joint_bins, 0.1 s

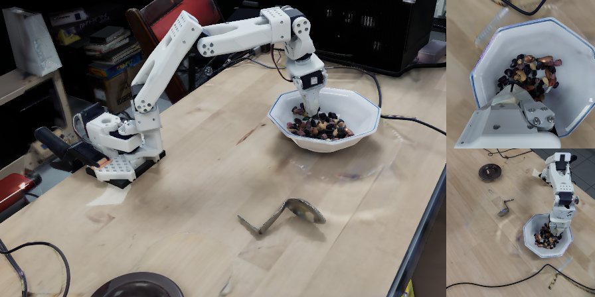R joints -48 42 -42 78 -90, 200 216 46, 14 16 -98, 71 -70 -1, 4. Camera 464 -387 430, -49 66 -57, 83 56 -7

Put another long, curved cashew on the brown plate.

128 132 113 140 128 1
